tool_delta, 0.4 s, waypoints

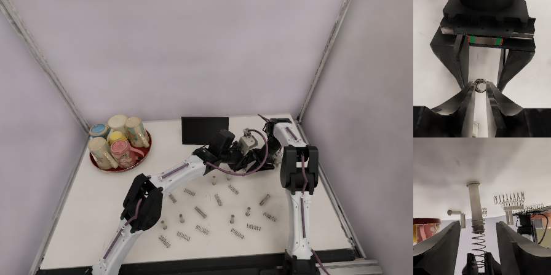R 150 806 525, -49 84 -23, 32 -7 -95, 44. L 137 762 522, 77 54 33, 41 -3 -91, 15. Camera 859, -2 75 66, 100 3 0

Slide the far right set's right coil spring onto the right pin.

R493503483502499499502 L478500510499495498498
